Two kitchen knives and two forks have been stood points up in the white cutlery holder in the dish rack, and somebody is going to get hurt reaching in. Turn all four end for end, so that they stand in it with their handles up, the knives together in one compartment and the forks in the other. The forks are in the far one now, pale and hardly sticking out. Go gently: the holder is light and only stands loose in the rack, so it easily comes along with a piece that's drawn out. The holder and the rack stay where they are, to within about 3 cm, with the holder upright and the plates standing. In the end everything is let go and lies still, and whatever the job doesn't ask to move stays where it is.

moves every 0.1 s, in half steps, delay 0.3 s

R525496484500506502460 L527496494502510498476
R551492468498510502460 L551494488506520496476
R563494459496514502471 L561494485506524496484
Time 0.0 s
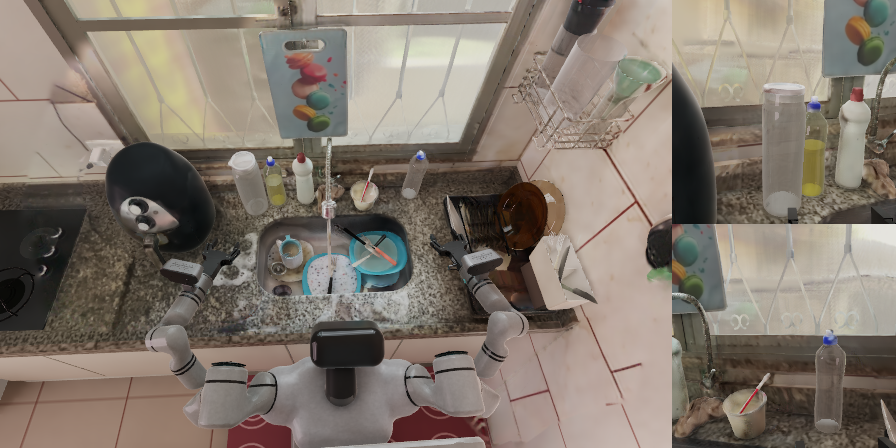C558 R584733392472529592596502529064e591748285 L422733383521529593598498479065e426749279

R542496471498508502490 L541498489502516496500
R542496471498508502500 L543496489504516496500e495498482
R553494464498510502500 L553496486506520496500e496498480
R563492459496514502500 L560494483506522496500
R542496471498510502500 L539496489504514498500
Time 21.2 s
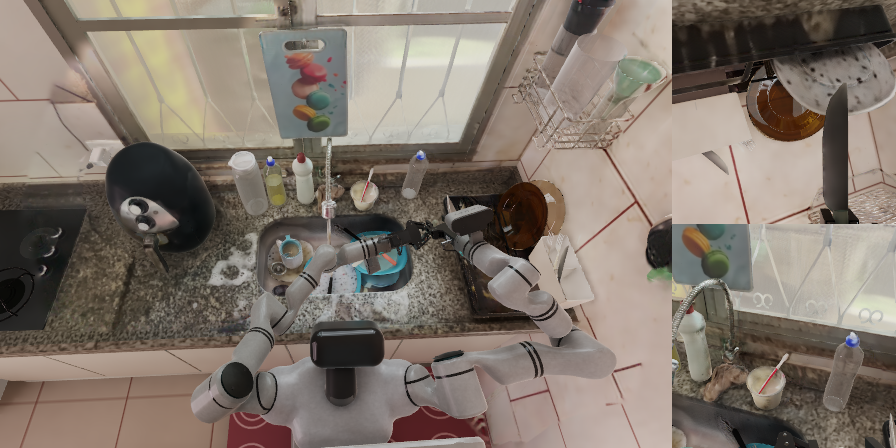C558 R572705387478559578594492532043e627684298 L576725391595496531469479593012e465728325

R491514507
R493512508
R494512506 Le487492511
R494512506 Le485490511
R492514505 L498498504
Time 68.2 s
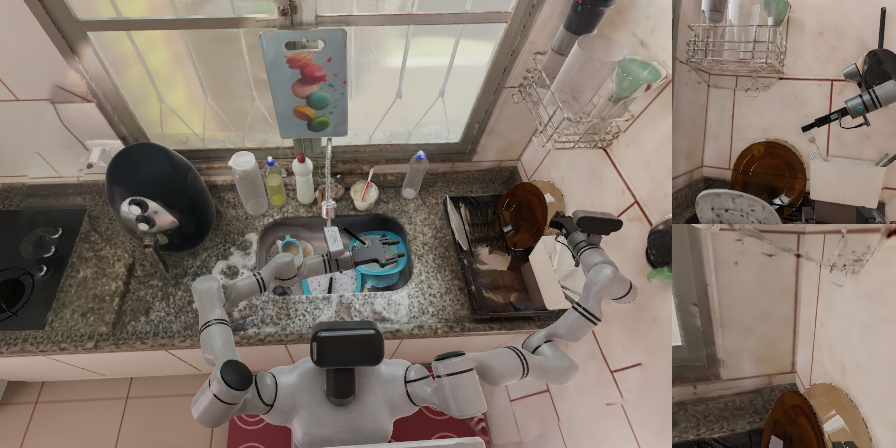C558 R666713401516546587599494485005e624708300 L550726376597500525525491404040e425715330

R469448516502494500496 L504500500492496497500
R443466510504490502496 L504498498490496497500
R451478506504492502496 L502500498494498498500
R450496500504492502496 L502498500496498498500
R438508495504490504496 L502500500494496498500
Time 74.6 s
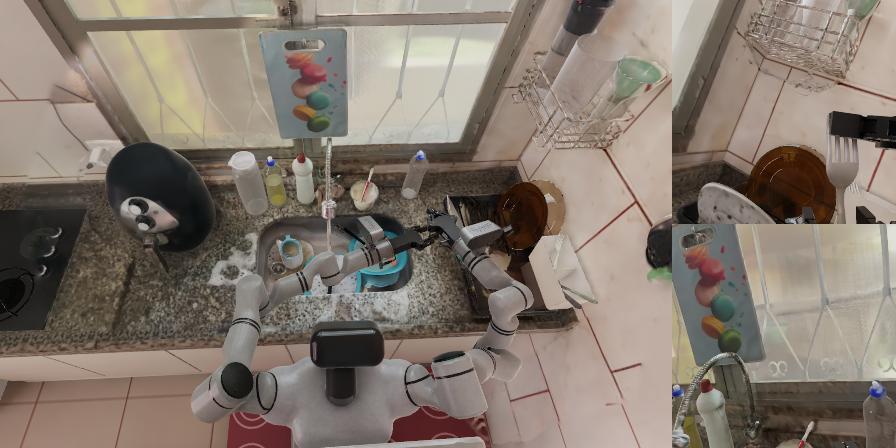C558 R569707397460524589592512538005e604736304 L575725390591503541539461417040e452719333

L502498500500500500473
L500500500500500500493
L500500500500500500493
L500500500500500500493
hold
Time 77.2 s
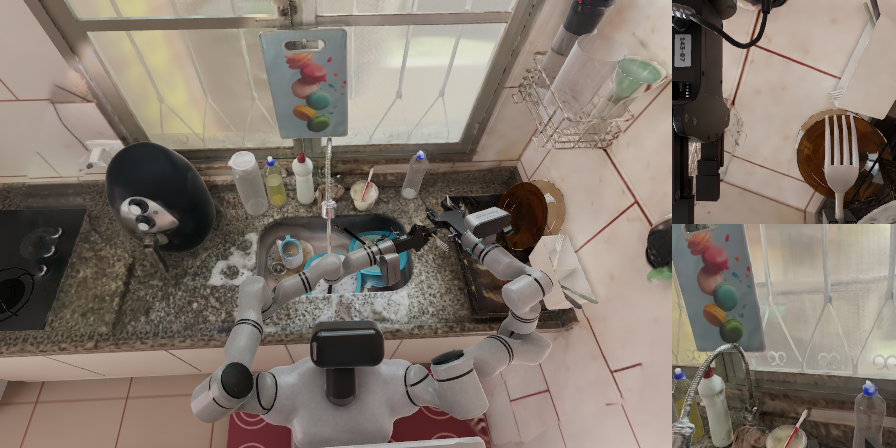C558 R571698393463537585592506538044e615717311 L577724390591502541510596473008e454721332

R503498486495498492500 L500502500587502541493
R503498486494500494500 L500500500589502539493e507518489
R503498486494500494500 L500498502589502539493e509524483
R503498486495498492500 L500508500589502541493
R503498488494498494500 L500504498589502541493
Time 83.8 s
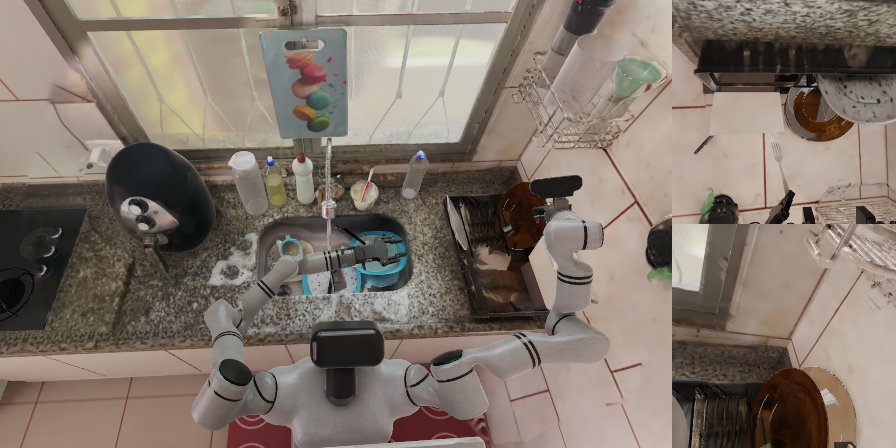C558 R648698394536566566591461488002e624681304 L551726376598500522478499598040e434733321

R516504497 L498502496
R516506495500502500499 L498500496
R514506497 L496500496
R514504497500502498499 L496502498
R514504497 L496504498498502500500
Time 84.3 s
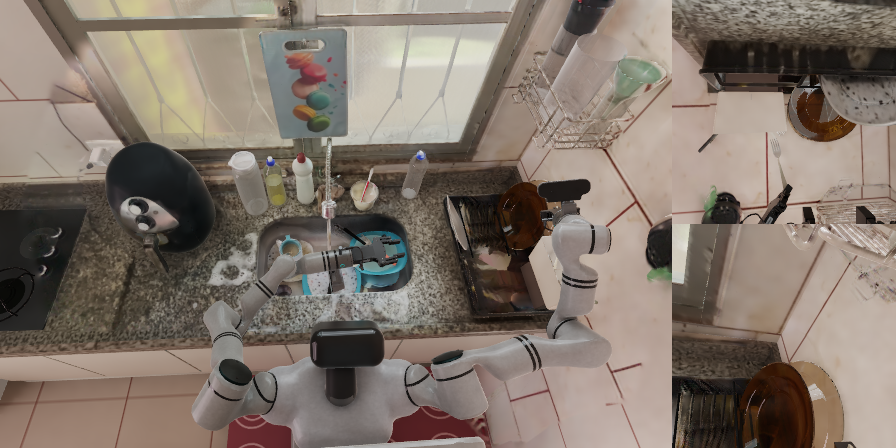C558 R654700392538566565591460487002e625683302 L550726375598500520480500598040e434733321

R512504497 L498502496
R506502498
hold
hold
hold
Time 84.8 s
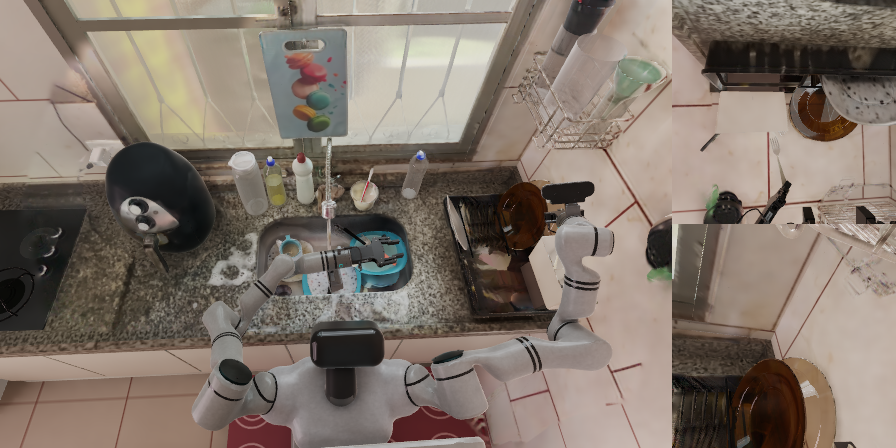C558 R657700391540565565590460486002e625684301 L549726375598500520480500598040e433733320

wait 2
R506530500502500502499
R512560501504498506499
R510554499
R510552499500498504499
R510556503502496504499
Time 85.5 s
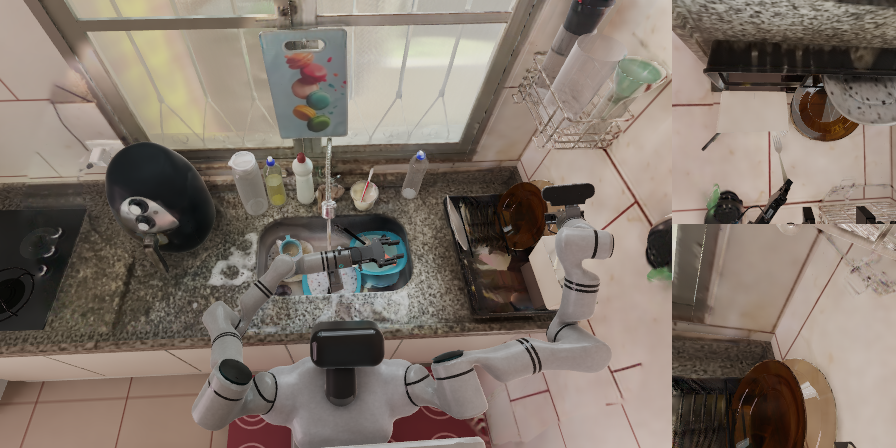C558 R658704392539565566591461485002e626686300 L550726375598500519481501598040e433733320

R510554497
R508544499502500504499
R508538503504498502499
R508544499
R506534500502498504499
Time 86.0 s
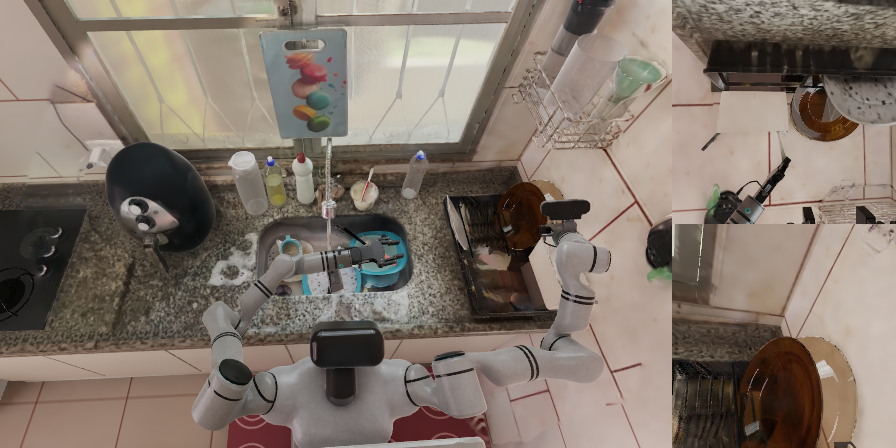C558 R660717392535566567593465487002e627696297 L550726375598500519481501598040e433733320

R504526500
R502522500
R502518500
R502516500
R502516500500498502499
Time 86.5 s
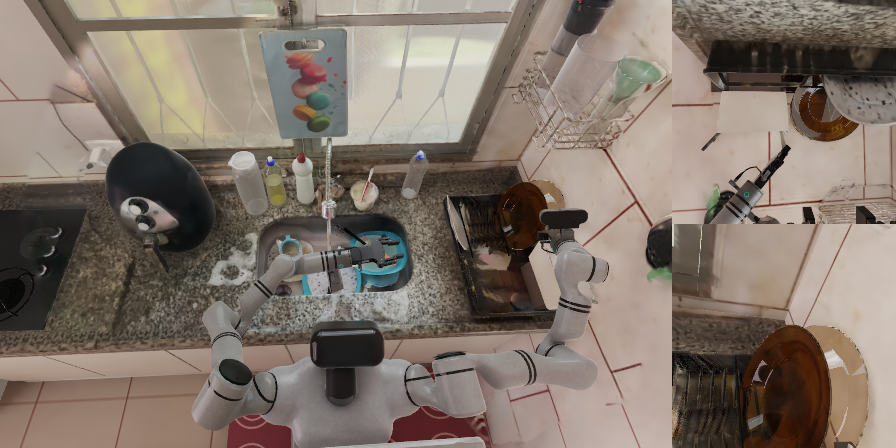C558 R662725392532566568594467487002e626702294 L550726375598500519481501598040e433733320

R502516500
R502516500
R500508500
hold
hold
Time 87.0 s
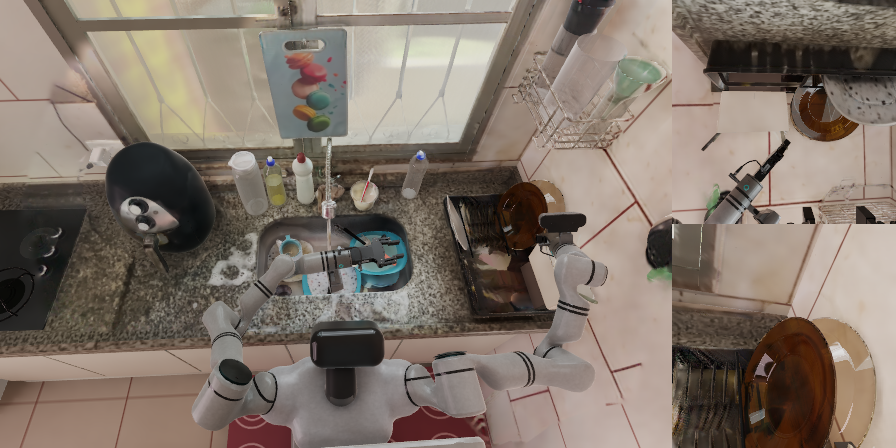C558 R663729392531566569594468488002e626704293 L550726375598500519481501598040e433733320

hold
R500500500500500500523
R500500500500500500523
R500500500500500500518
hold
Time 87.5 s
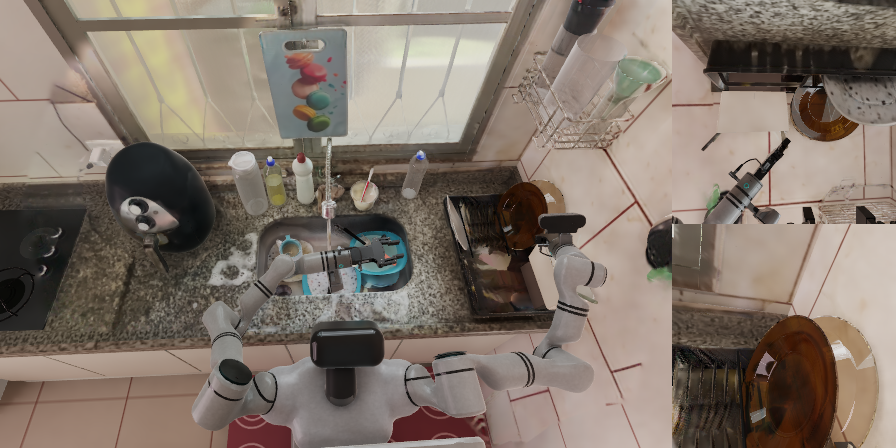C558 R663730392531566569594469488004e626705293 L550726375598500519481501598040e433733320

hold
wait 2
R492474497
R483448493
R480444494
R484460497
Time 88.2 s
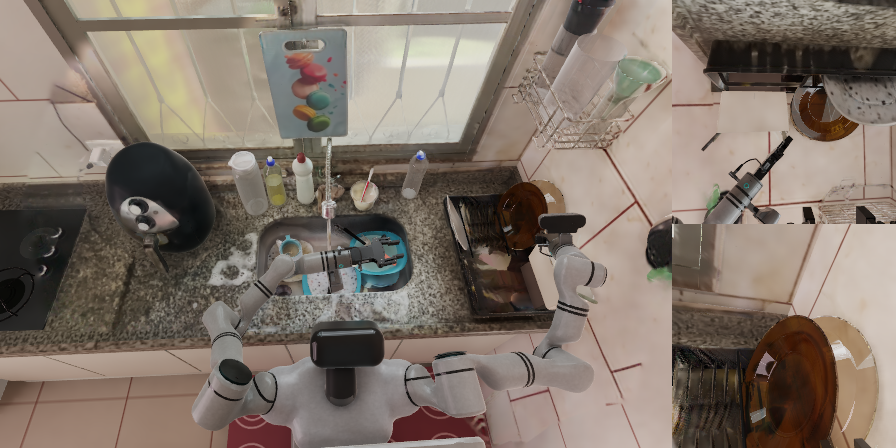C558 R662729391531566568594469488024e626704293 L550726375598500519481501598040e433733320

R492482497
R496492502
hold
hold
hold
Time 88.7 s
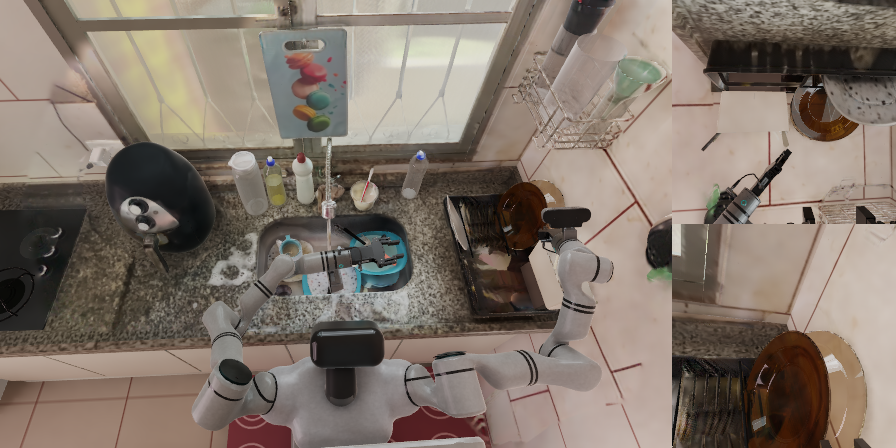C558 R660721390531566569594468488024e627700293 L550726375598500519481501598040e433733320

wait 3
R523496494511502511494
R545494488522504524494
R554516480518506522500
R539530483511504513500
R529530488507502511500
R525524490505502508500
R521518492506502506500
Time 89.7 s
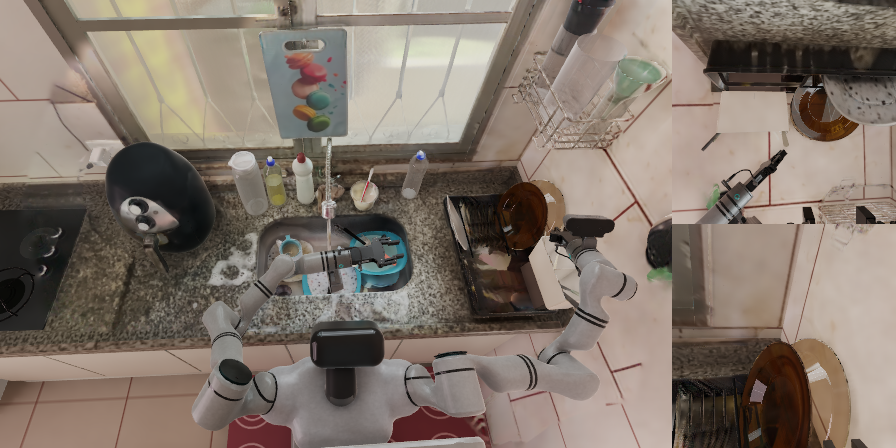C558 R667721388525561576597481484019e627703290 L550726375598500519481501598040e433733320

R517514493504502504500
R515514493504502504500
R512510495
R512512495
R512510495504502502500
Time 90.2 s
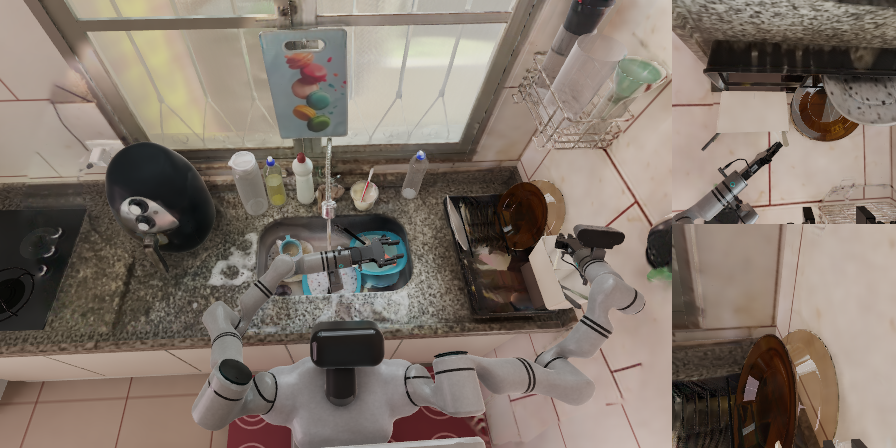C558 R672725387522558578598487482019e626706289 L550726375598500519481501598040e433733320

R512510495
R508510495
R504504496
hold
hold
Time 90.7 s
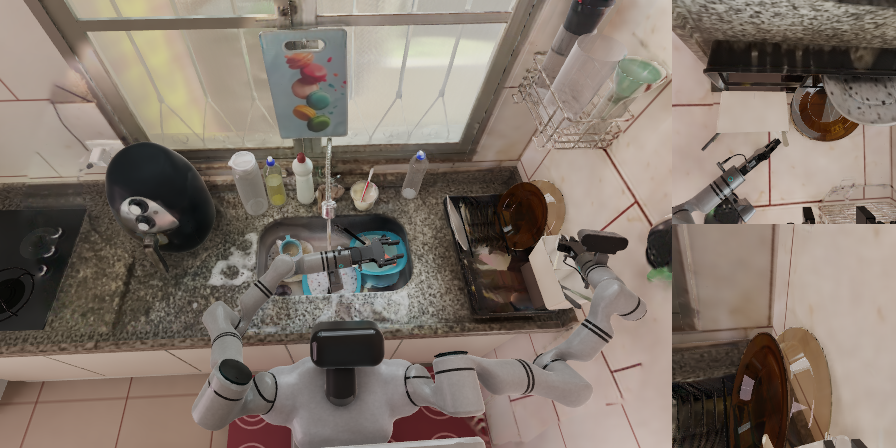C558 R674727386522557579598489481019e626708288 L550726375598500519481501598040e433733320

hold
R504518504
R505530510
R503536512
R501518508
R500514506
R502516506
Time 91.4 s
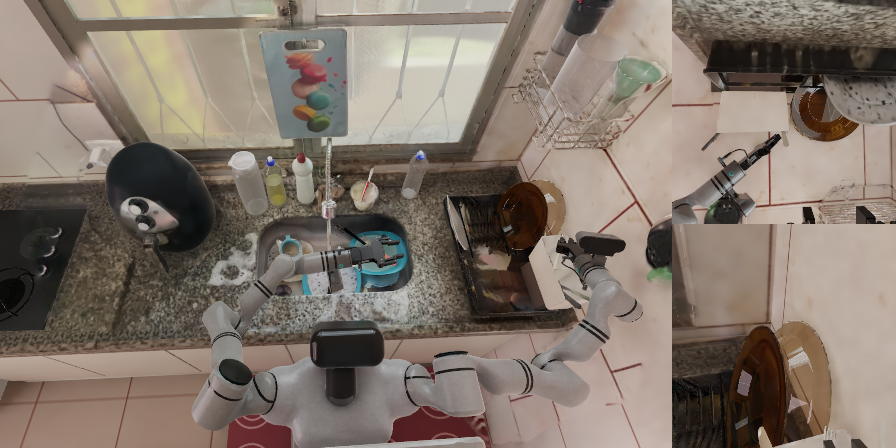C558 R675731387522557579598489481019e625710288 L550726375598500519481501598040e433733320

R502520506
R502516506
R502514506
R502512506
R502510506500500502494
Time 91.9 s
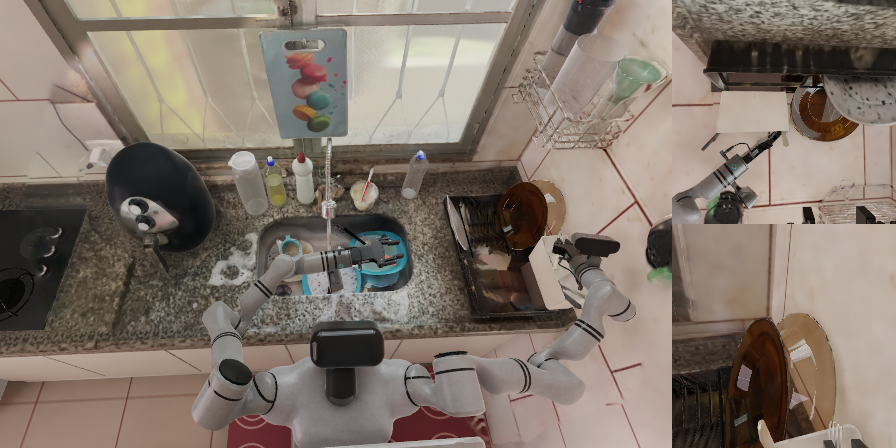C558 R675735388522557579598489481019e624712289 L550726375598500519481501598040e433733320

R501508508500500502494
R500504506500500500483
R500500504500500500486
R500500500500500500493
R500500500500500500493
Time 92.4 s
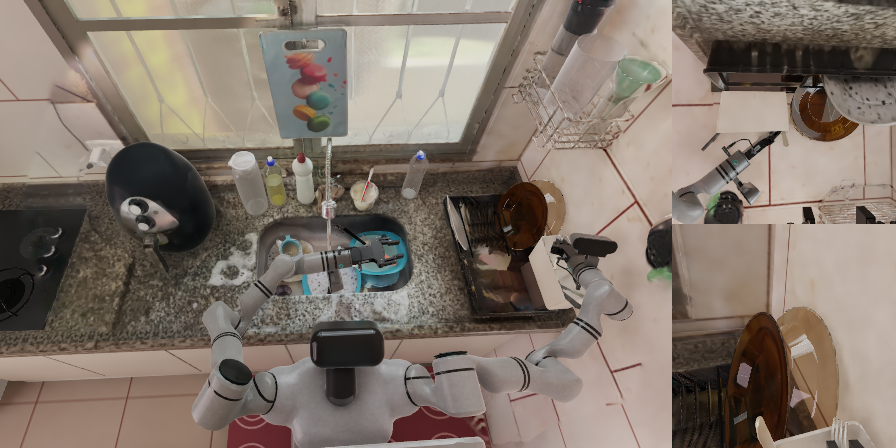C558 R676738389521557579598490481011e624712291 L550726375598500519481501598040e433733320

R500500500500500500493
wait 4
R500476504 L500500504496500500500
R499452508 L502498506492498497500
R493432517500498498493 L502498506490498497500
R486428521502496498493 L504498504490498497500
R489448515
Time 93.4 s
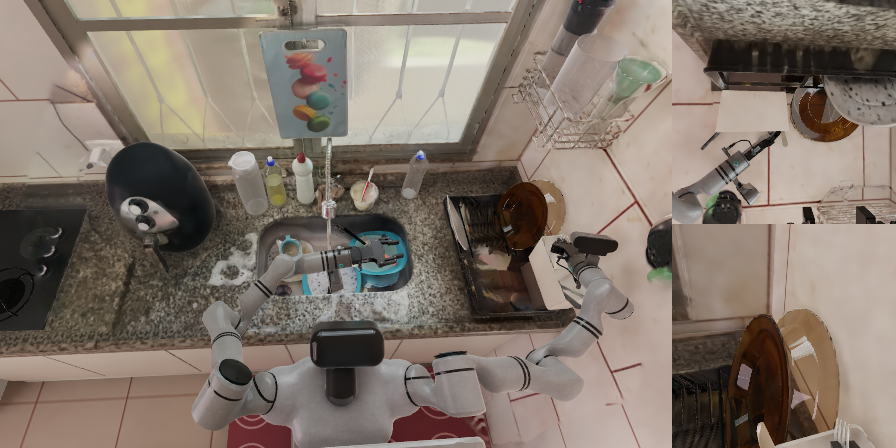C558 R676736390521558579598490481008e624711291 L550726375598500520480503598040e433733321

R487452517502498500493 L502498502496500498500
R478446522502496500493 L502496502494500498500
R478438524504496498493 L502496502494498498500
R478440522504496500493 L504496502494498498500
R476438524504496500493 L502500504492498497500
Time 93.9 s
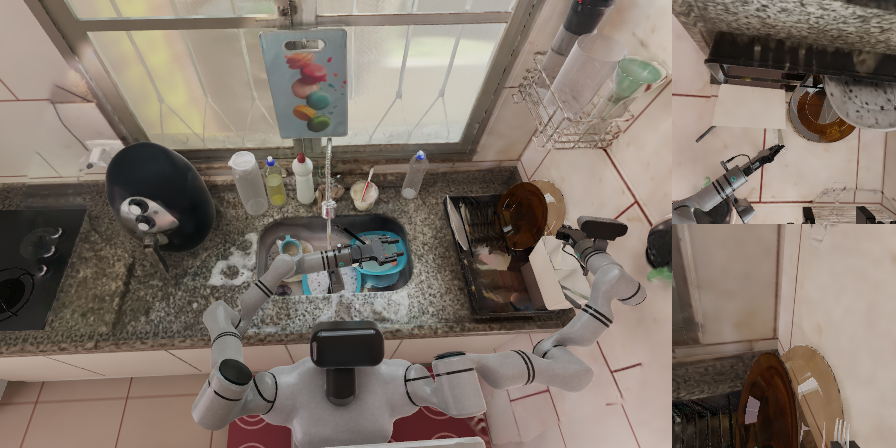C558 R672722394520556580598490483007e626703295 L550726376598499521479509597040e434733321

R478438524504496500493 L502500504492500497500
R474440522500494498493 L502498504492500497500
R470438522496494496493 L504496504490498497500
R479454516 L502496502
R477484506487498491493 L502498502496500500500
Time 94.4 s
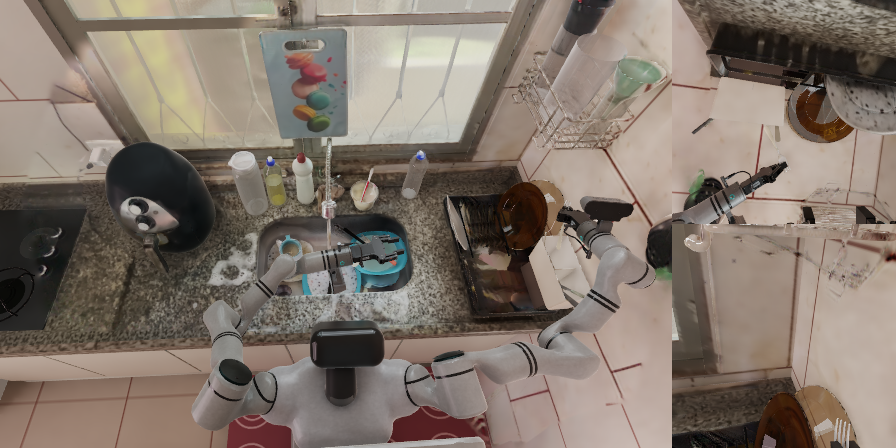C558 R667707400517554582599491486007e626694300 L550725377597499522478516596040e434733321

R470510496471498486493 L502498506492498497500
R448500498475494486493 L502498506490498497500
R438498497483494491493 L504498504490498497500
R430506496492492497493 L504498504492498497500
R430506496500492502493 L502496504494500498500
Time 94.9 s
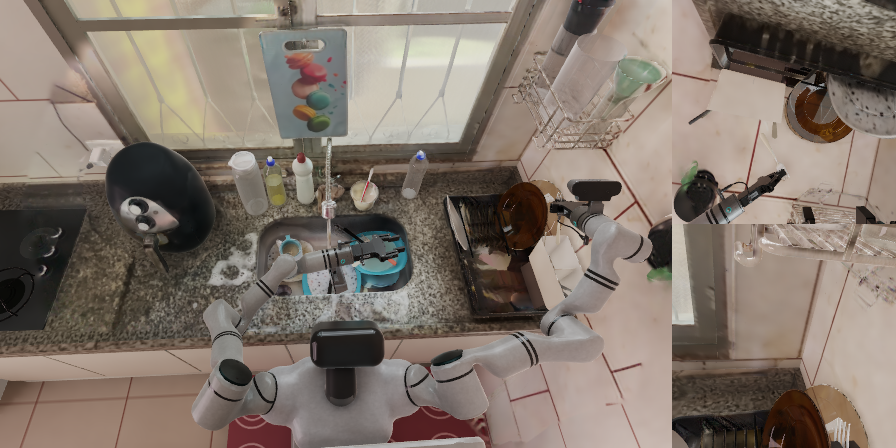C558 R659703402518564575598482491007e624685306 L550725379597498524477523594040e434732321

R430512496500492504493 L502496502494500498500
R430514496502492504493 L502496502494498498500
R428510496504490506493 L502498502494498498500
R428514494504492506493 L502500504494500500500
R452510496504494504493 L500500504
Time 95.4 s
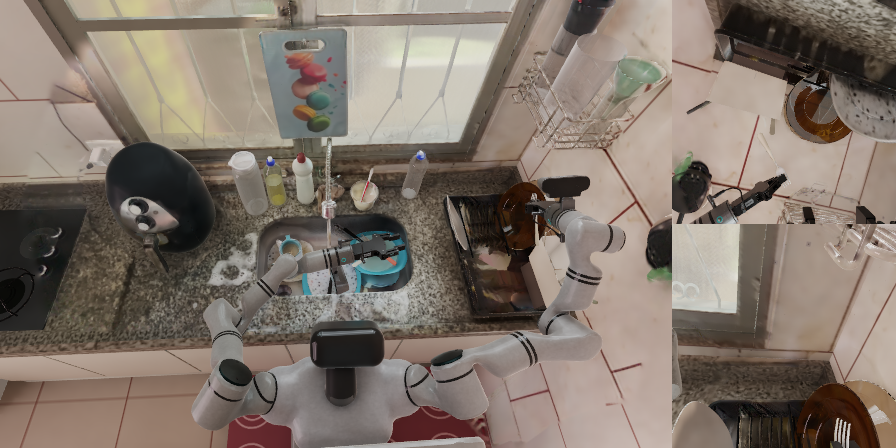C558 R641703401514567573598481499007e624687306 L551724380597498526476530592040e434732322

R452510498504494504493 L502498502496500500500
R440510497504494506493 L502498502494498498500
R426510496504490506493 L502498502494498498500
R452508496502494504493
R452508496504494504493 L502500502496500500500
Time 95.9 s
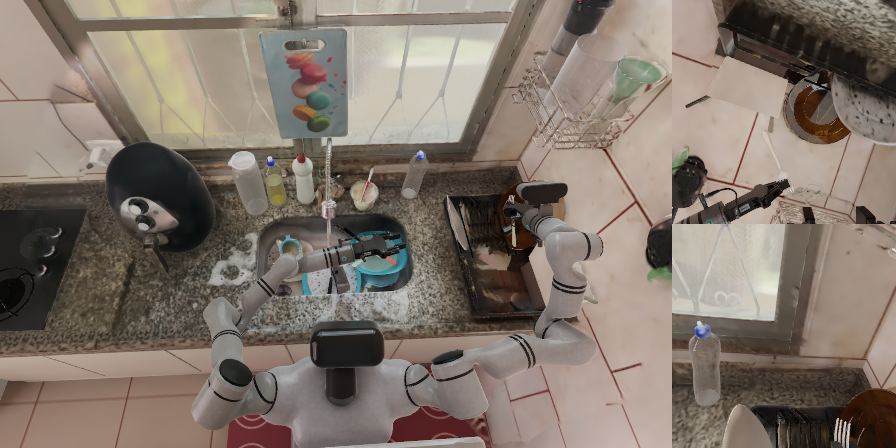C558 R625705401506564576599486504007e624693306 L551724381596498527476535591040e434731322

R438508497506494506493 L502498504494500498500
R426512496507492509493 L502498504494498498500
R452510498504494504493
R452510498506492504493 L502498500496500500500
R438508499508492507493 L500498506494498500500
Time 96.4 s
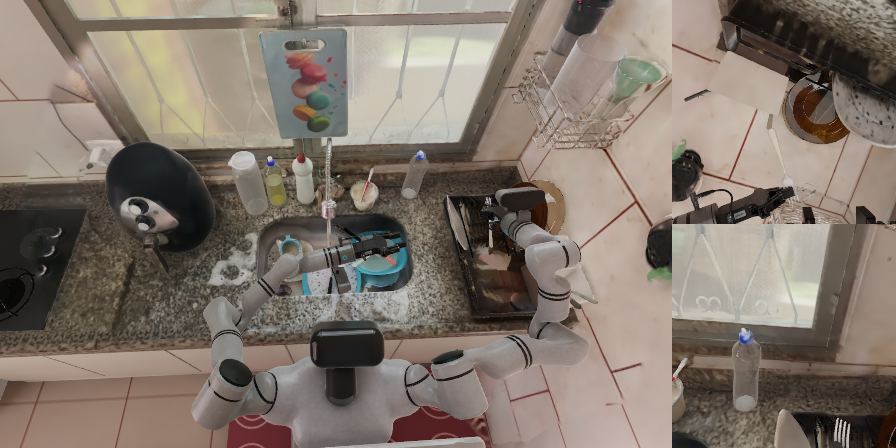C558 R609707400498561579599491510007e623698306 L551724382596498528475539589040e434731323

R426512498507490509493 L502498504494498498500
R452508498506494506493
R450506500508492507494 L502498502494500498500
R438508499508492507493 L502500504494500500500
R432512499508490507493 L502498504494500500500
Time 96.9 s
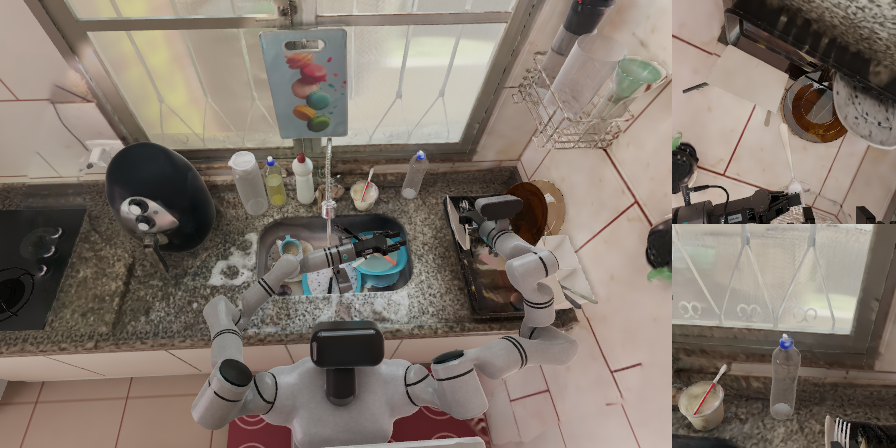C558 R594709399489557582599495516007e622705307 L551723382596498529475543587040e434730323

R452506500506492504493e483530513
R460504501506496504494e483526513 L500500502496498498500
R460504499506496504493 L500500502
R460506499506494504493 L502500500
R470504502504496504494 L502498500496500500500
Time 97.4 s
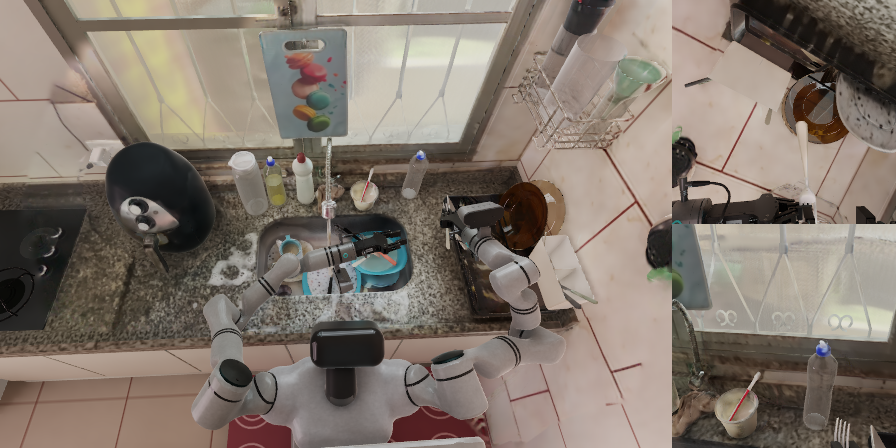C558 R581711399481551584597499522007e619712309 L551723383596498529475547584040e434730324

R478502500
R482500501504498502494 L502498502
R484500501
R484504501502498502494
R486502501 L500498500498500498500
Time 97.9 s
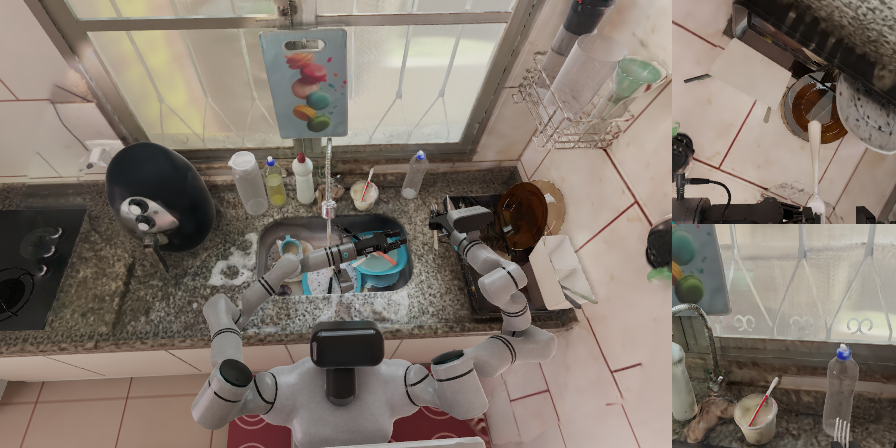C558 R573712399477548585597501526007e616715311 L551723383595498530475550583040e433729324

R484500501502498502494
R490498499
R496498500
hold
hold
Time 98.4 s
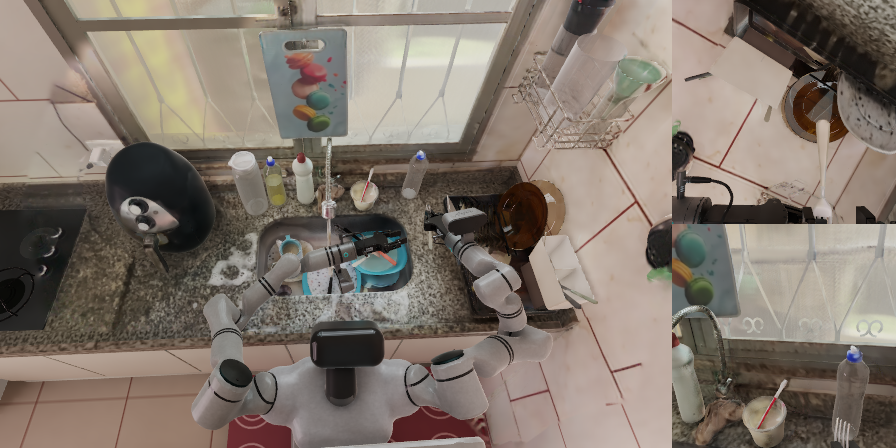C558 R570713398475546585596502527007e615717311 L552722383595498530475550583040e434729324

hold
L529504510
L557506521
L575502516
L554500506
L548500504500502500500
L547500512
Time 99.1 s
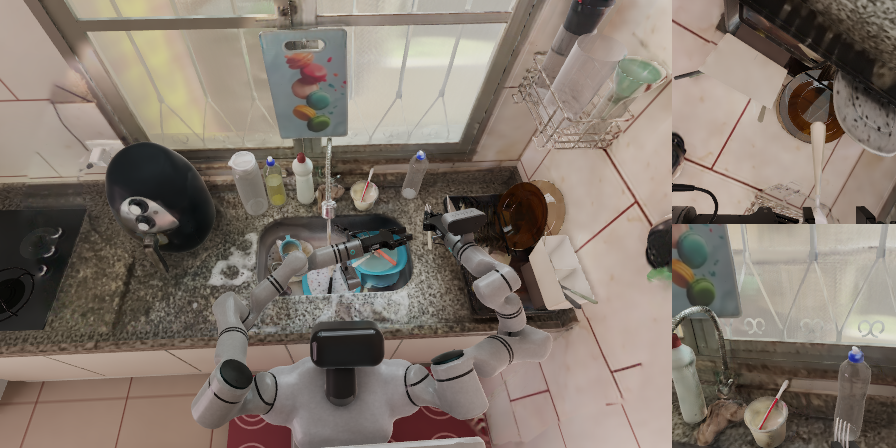C558 R569713398475546585596502527007e615717311 L558724387595498531474550582040e440729325

L548498508
L540498503
L532498503
L526498502
L522498502
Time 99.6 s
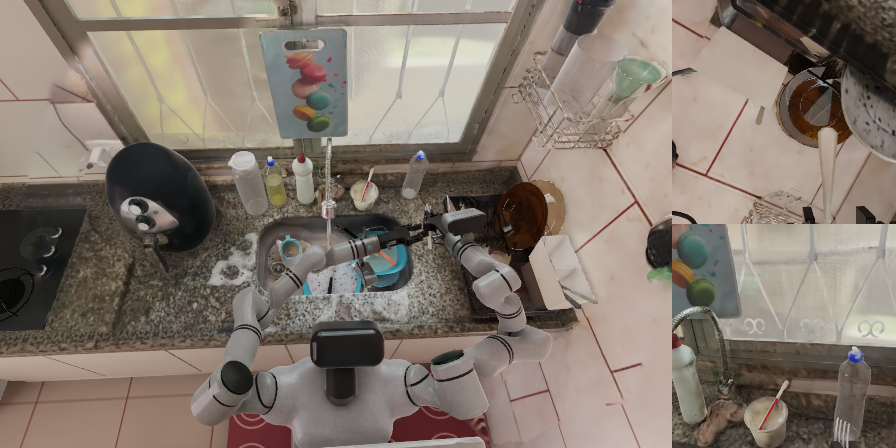C558 R569713398475546585596502527007e615717311 L569725391595498531474550583040e453728328

L516498501
L514498499
L514498501e509486509
L516498501e511484509
L512496505
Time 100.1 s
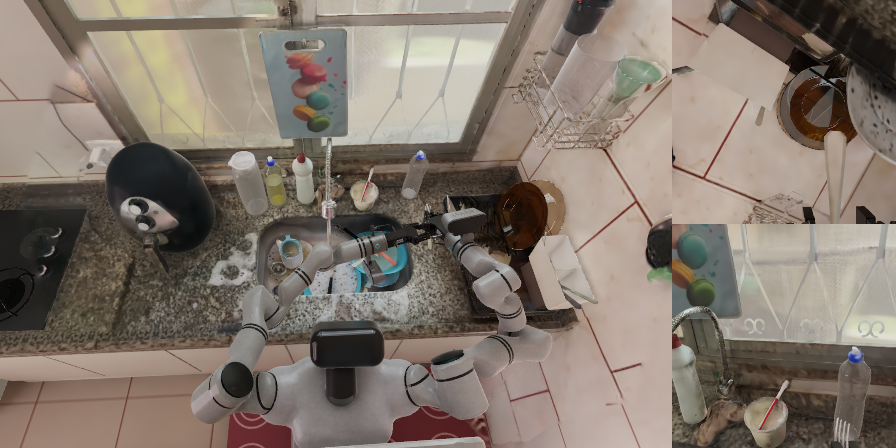C558 R569713398475546585596502527007e615717311 L574725392595498531474550583040e459726328

L508496505502500502460
L506498498502500502460
L502498498500500500473
L498498500500500500493
L498500500500500500493
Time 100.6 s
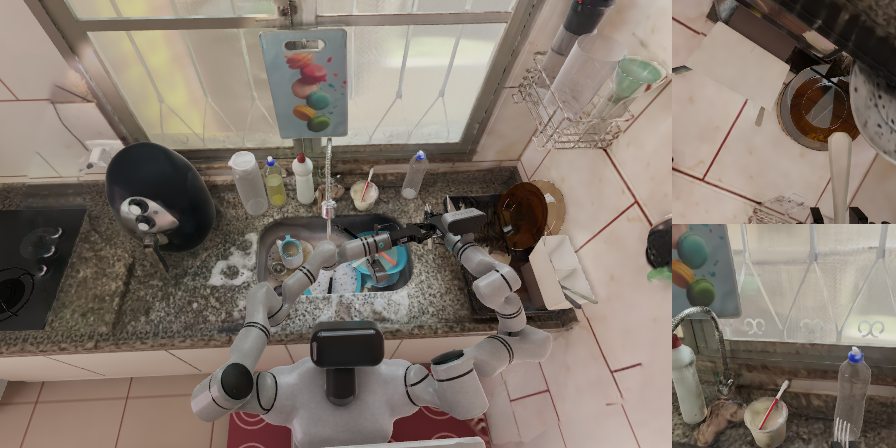C558 R569713398475546585596502527007e615717311 L577724392595499531474550583018e461723329

L500498500500500500493
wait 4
R500500500500500500538
R500500498500500500538
R501472492500498500530
R501442486500498500511
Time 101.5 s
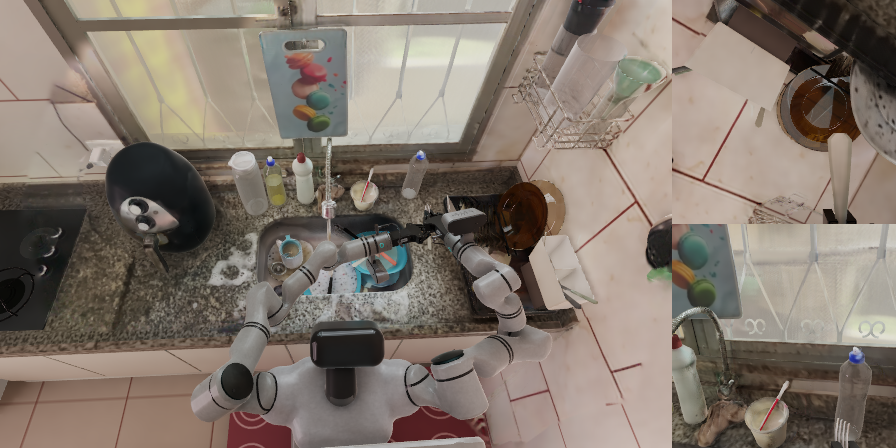C558 R569712398475546585596502527010e615717311 L577724392595499531474550583008e461723329

R503426488
R503456488498500498500 L500502500463500487493
R503486488496500496500 L500502500424502474493
R501500488494498496500 L498500502412502471493
R501498488494498498500 L498500502412500471493
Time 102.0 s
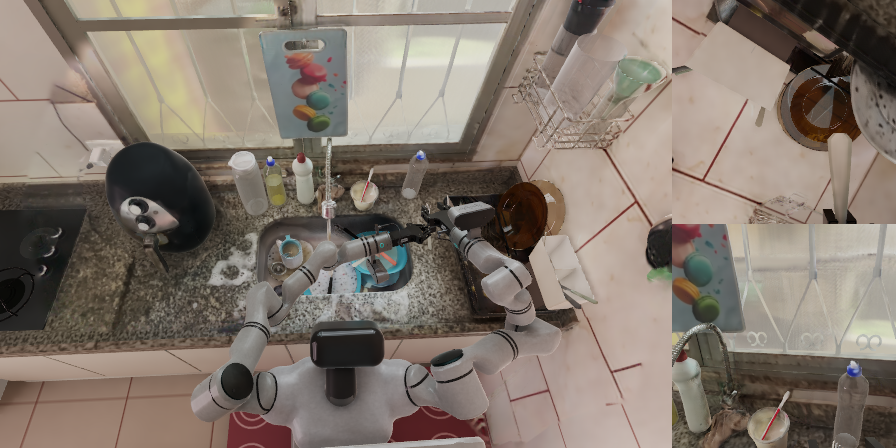C558 R570702396474546585596503527044e617709314 L577724392595499531475555580008e461723330

R503498488496498498500 L500498502412500471493
R503500488496500496500 L498500502412502471493
R503502488494500496500 L498500504412500473493
R503500488494498496500 L498500502412500473493
R503500488494498498500 L500498502414502471493
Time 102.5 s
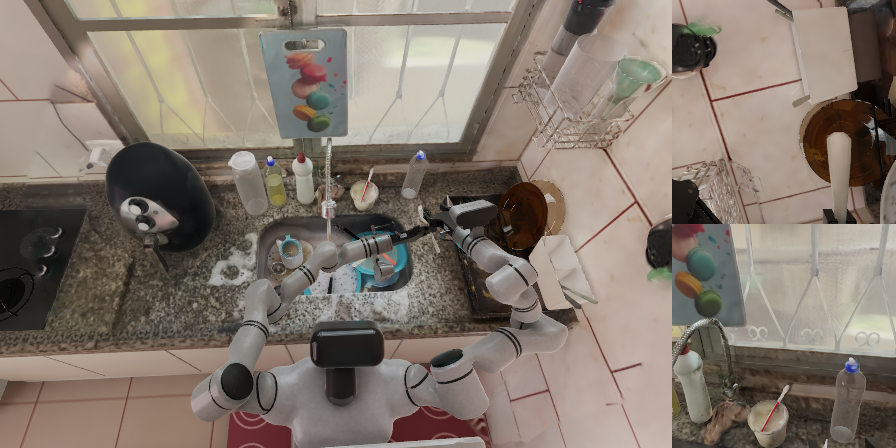C558 R571701394475550583596501528044e618704315 L577724392595498531498599513008e460722331

R503498488494500498500 L498498504412500471493
R503498488496500498500 L500498502412500471493
R503498488496498496500 L500498502414502471493
R503502488494498496500 L498500504412500471493
R503502490494500498500 L498498502412500471493
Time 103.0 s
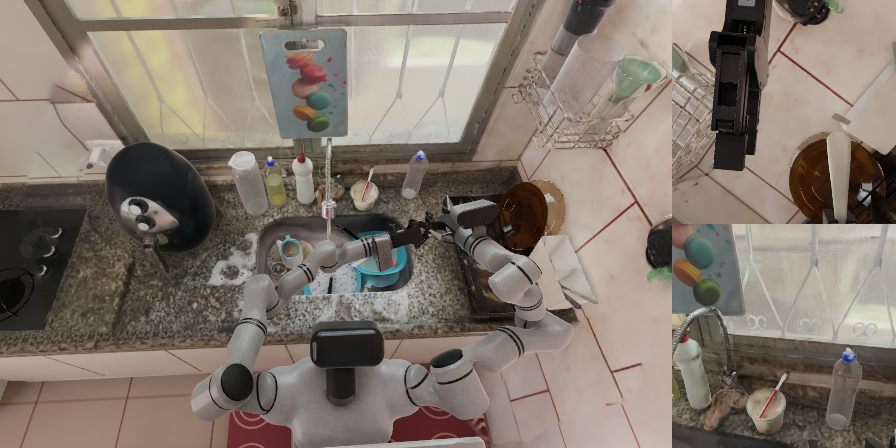C558 R572701391477554581596499528044e619700315 L577724392595498531522573435008e458719333

R500520500 L500498500451500484493
R498534506 L498500502488500497493
R496534506
R496526506
R498522506
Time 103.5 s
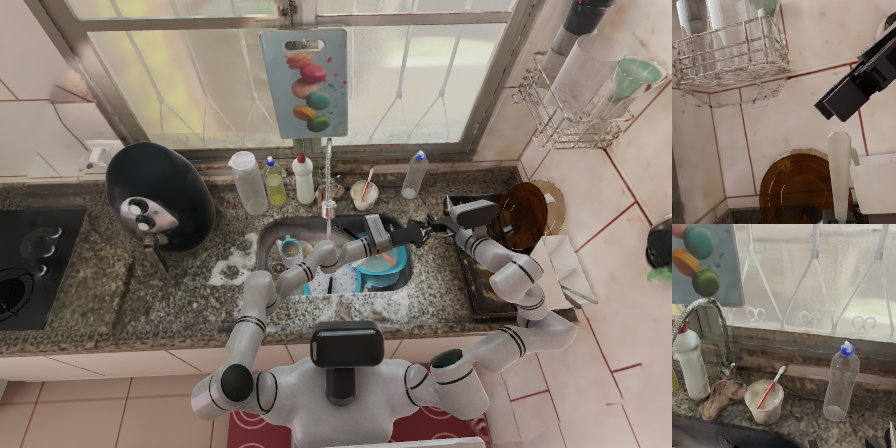C558 R572703390478557579596498529044e620699314 L576724393595499532531515406008e458716334

R498522506
R498518504
R498518504
R498516504
R498512502
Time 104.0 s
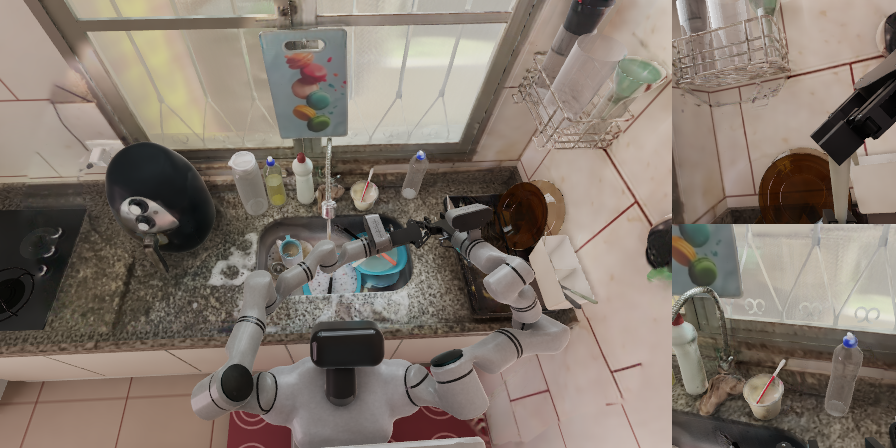C558 R572709391478557579596498529044e619704314 L576724393595499532531515406008e458716334

R498510500
R498510500
R498508500500498500460
R498504500500498500460
R498502500500500500468
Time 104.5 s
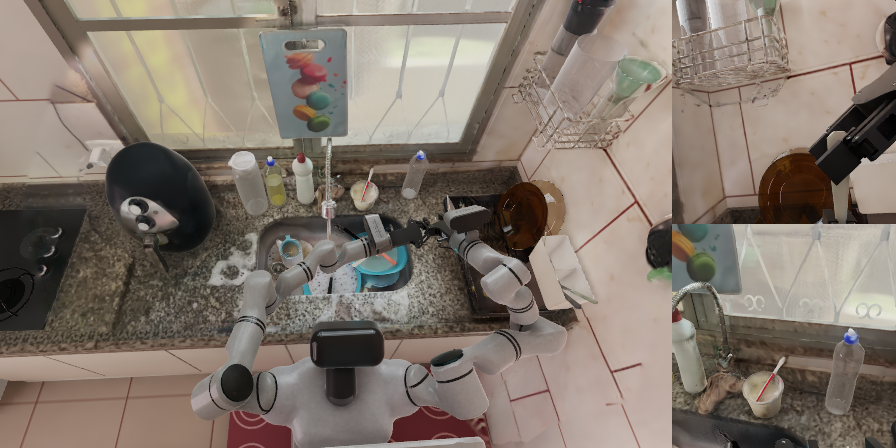C558 R572712392478557579596498528044e618706313 L576724393595499531531515406008e458716334

R498500500500500500488
hold
hold
hold
hold
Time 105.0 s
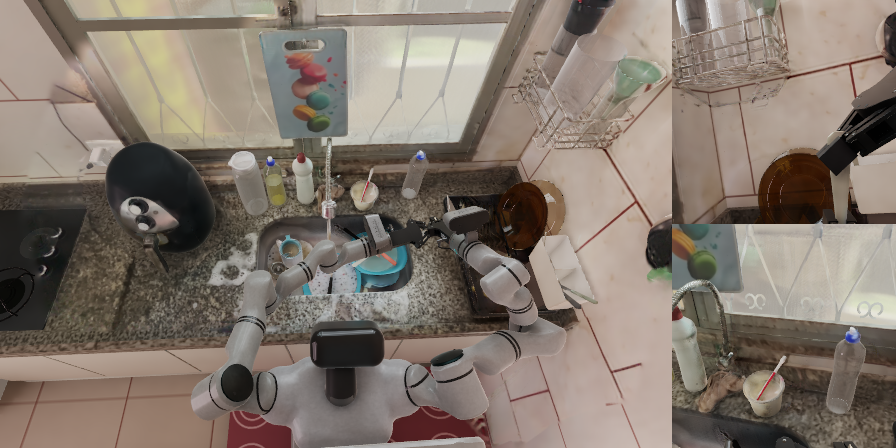C558 R572712392477557579596498529003e618707313 L576724393595499531531515406008e457716334

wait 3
L500500500500500500533
L498500500500500500533
R502500498 L471500490500500500526
R506500496 L443502479500500500508
R508500497 L435504489
R531498484504502500499 L452506498498498500500
R555494470508502501499 L470504494
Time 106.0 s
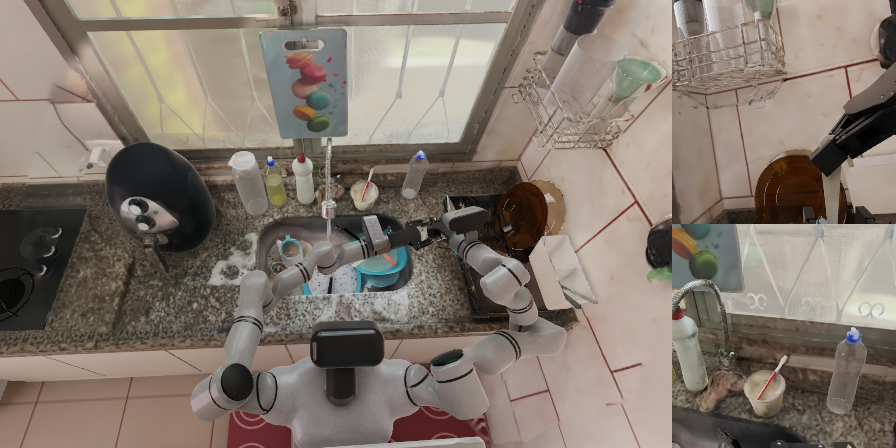C558 R572712392477557579596498529002e619708312 L574724390595498530530515406039e454716334

R565496463508504501499 L477504488498502500500
R544500473506504500498 L485502493
R544500475506502500498 L486502497498502500500
R553496468508502501498 L489500491
R565496465508504503499 L487500489496502500500
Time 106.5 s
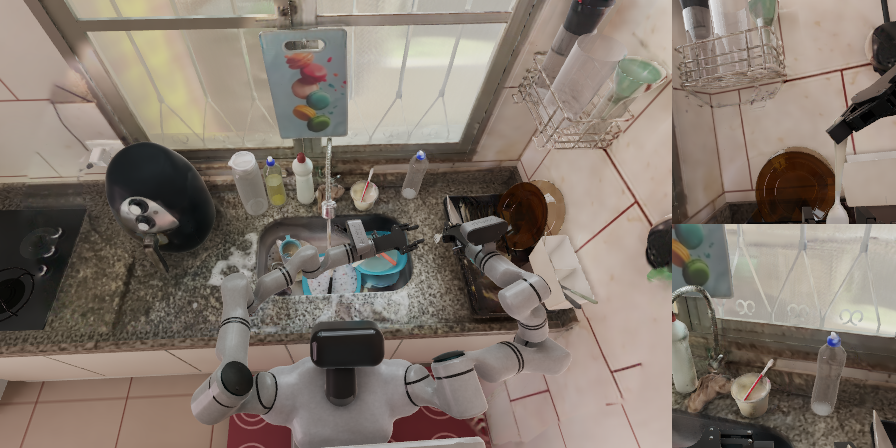C558 R582710387478552582596495528002e621712303 L564724387595499530530513406040e442718333

R544500475 L491502493
R546500478504504502498 L490502497498502500500
R556494472508504501498 L489502491
R569494467508506503499 L487502491498502500500
R544498477 L491504493
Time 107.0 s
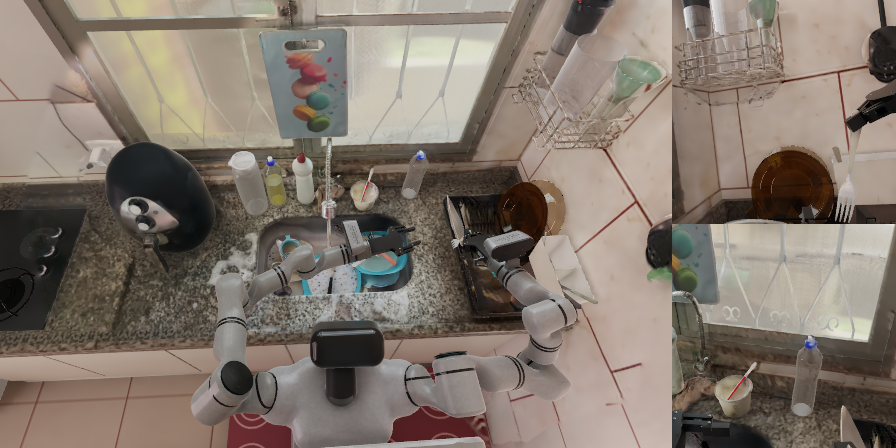C558 R594708380480547586596492527002e621718292 L562724385596499528528511405040e439717333

R545496486502502500499 L490502495496502500500
R559488485506502498498 L489502491
R574484482506506498498 L487500491498502500500
R545492488 L491502493
R545490492502502500499 L491500493498502500500
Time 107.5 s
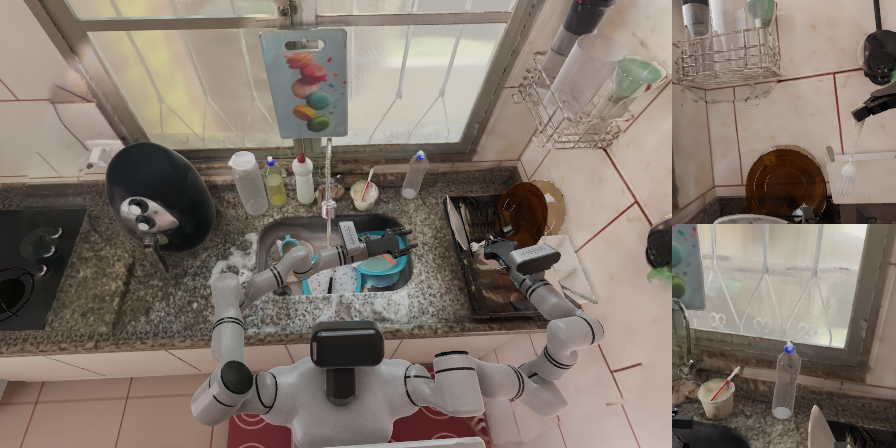C558 R607706375482541589596490525002e621721285 L559725383596499527527509404040e436717333

R559484491504502498499 L489502489496504500500
R573480490506506496498 L487502489
R549486492504504498498 L490502495
R551488494502504498499 L491500493498502500500
R563484493502504496498 L489502491496502500500
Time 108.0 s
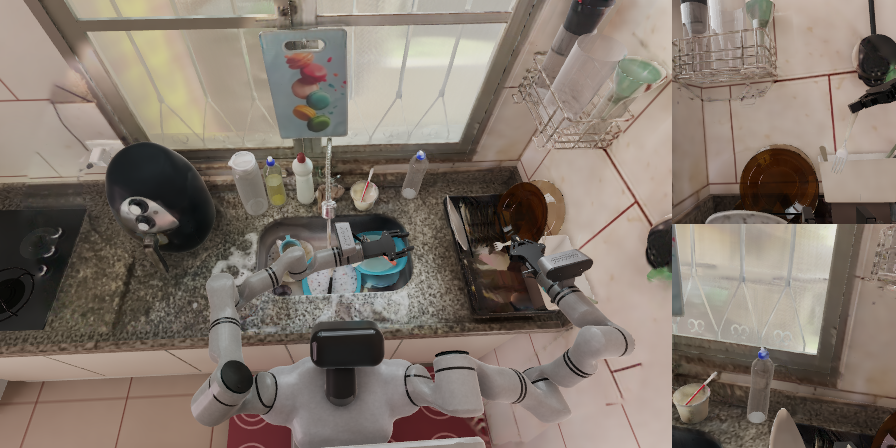C558 R622702372485538591597487522002e622719282 L557725381597500524524506403040e433716332

R573480490504506496499 L487502489496502498500e487506493
R549486494502506498499 L491502493
R550494496496508496499 L491500493498502500500
R564498497494508494499 L491498489
R576498498492512493498 L487502489498502500500
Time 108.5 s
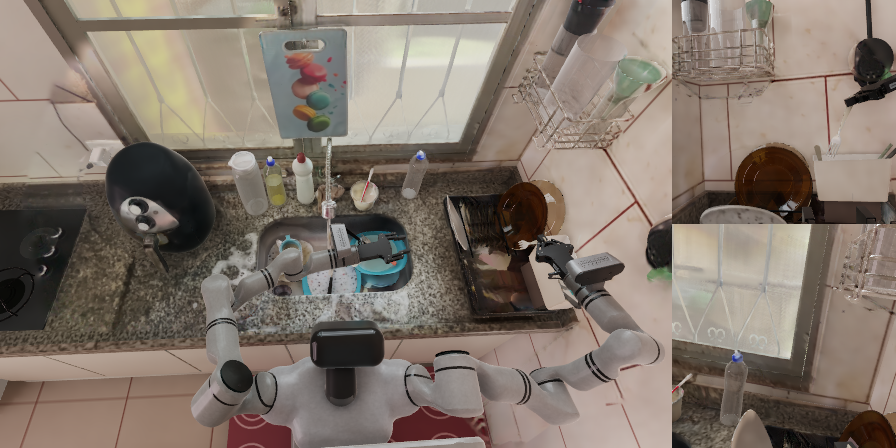C558 R637698371489535593597484518002e624714281 L554725379597499523523504403040e431716331

R548498500494508496499 L490502495
R540502501492508493499 L492502495498502500500
R542508501491508493498 L492500493
R544506501491508493498 L492502493498502500500
R536504501492508495498 L494502496
